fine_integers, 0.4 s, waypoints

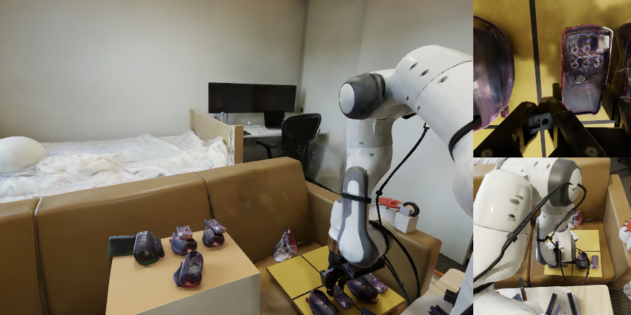R 356 -168 111, -1 1 -100, 17 98 1, 43. Camera 1 467 776, 81 -52 -28, -54 -84 0
35593,-16850,11052,-2727,-31225,-174,4251

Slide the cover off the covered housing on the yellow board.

35982,-17279,8494,-2997,-31276,0,208
